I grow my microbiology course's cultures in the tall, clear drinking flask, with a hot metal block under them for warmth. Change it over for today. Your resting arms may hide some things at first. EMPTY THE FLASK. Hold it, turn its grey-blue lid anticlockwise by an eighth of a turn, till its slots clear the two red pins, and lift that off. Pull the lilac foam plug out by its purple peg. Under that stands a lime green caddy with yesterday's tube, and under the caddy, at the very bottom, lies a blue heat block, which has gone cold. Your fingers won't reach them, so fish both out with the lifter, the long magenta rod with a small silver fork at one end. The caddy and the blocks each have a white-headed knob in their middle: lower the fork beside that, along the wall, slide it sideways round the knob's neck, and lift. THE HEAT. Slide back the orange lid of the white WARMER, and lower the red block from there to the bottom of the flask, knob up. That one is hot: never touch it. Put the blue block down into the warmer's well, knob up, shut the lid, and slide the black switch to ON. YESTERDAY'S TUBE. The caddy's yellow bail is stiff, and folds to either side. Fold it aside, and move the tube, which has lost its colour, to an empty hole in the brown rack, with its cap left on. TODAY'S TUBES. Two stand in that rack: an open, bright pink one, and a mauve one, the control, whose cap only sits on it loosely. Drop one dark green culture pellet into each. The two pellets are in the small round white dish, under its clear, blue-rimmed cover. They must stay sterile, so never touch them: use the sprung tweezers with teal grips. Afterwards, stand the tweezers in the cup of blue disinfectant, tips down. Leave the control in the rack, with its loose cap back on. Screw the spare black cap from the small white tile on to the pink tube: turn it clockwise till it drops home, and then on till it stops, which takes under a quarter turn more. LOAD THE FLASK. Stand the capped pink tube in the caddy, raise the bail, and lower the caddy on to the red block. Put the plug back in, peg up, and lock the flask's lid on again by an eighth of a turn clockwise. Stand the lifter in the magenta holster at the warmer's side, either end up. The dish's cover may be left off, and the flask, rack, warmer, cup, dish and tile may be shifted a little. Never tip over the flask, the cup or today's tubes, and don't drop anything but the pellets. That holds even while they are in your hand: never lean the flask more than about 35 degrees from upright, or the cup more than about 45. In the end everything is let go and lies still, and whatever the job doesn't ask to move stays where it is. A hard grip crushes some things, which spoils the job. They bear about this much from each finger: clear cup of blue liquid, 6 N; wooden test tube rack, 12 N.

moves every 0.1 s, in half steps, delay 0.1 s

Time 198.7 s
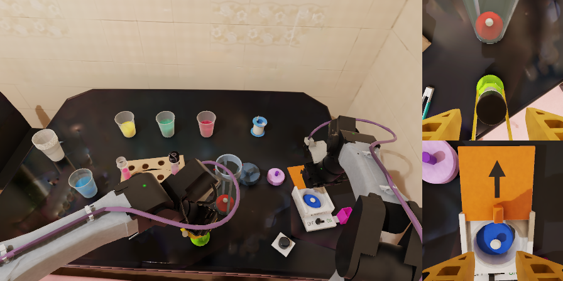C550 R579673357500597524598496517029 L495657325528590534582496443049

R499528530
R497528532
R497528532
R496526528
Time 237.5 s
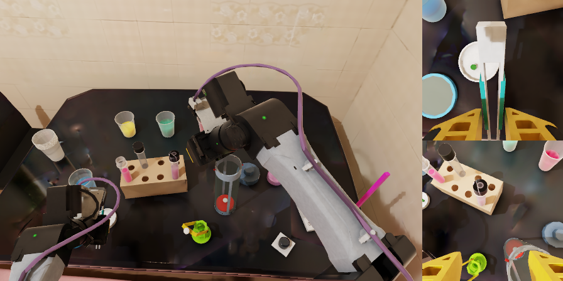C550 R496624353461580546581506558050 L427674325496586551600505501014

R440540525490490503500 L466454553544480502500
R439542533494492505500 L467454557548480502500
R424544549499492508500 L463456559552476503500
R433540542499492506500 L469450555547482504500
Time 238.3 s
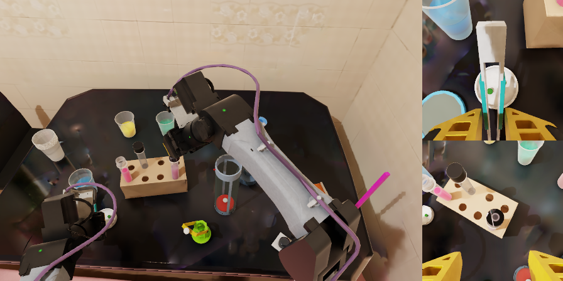C550 R483633363458579544579508561050 L422678331489574566599501515014

R465598531490498501500 L475446558547486506505
R471588531492498501500 L477440560545488506505
R476580528494500503500 L479444558543490506500
R480568524494500503500 L480444552537492507500
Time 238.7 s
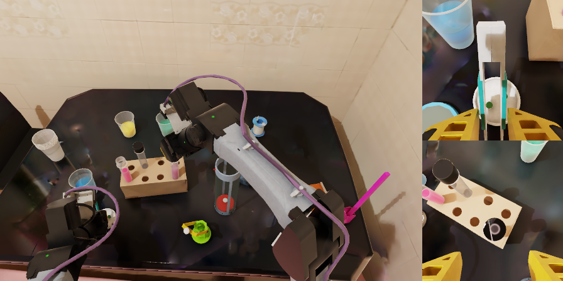C550 R480643367458580543579508561050 L421679335488567573598499518019

R485556517494500503500 L480454546529492506500
R487546511494500503500 L482464542521492506500
R491542507492498501500 L483470538516494505500
R492542505492498499500 L483470534516492505500
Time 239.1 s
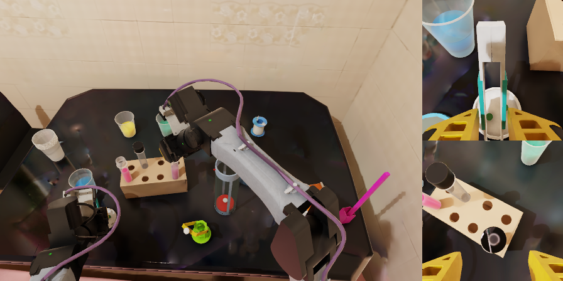C550 R478645368458579544579508561050 L421681337488567573598498518019

R492542505490498499500 L483468534518494504500
R492542503490498499500 L483468534517494507500
R494538503492498499500 L483470534516494505500
R496524500 L485470533514494505500
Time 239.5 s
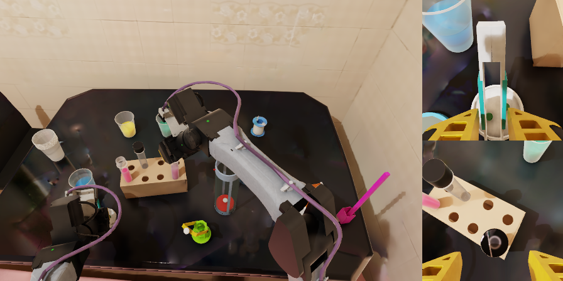C550 R477649368458581541578510561050 L421683337488570571598498519019

R498508500 L483464534519494506500
R500500500 L485458533521494506500
L483452534523494508500
L483452532523494506500
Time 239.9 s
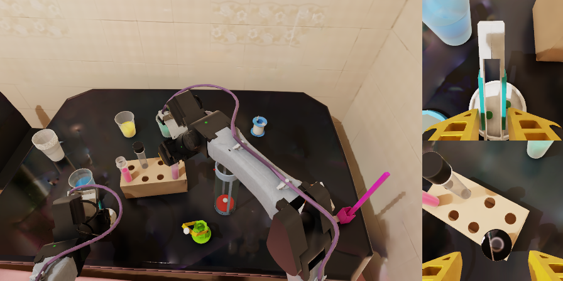C550 R477650368457581541578510562050 L421685337488572569598498519019

L483452532523494506500
L485454531523494506500
L486456529521494506500
L488460525517496507500
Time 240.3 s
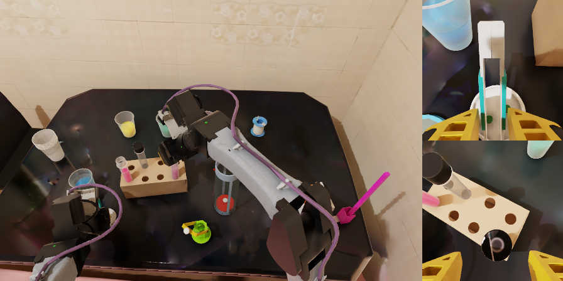C550 R477650368457581540578510562050 L420684339488569571598498519019

L490468519512496505500
L491474513510496503500
L495478510506498503500
L497484506
